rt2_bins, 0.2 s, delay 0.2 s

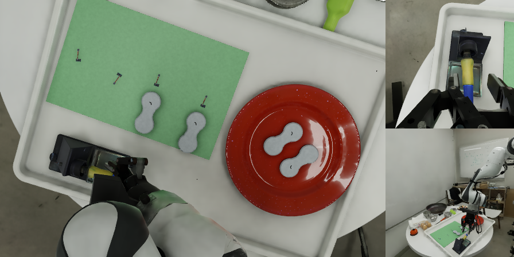R 519 124 93, 11 56 -82, 98 -19 0, 44. Camera 725 -34 855, -15 2 -99, 2 -100 -3

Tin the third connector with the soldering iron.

0 128 128 128 128 128 128 126
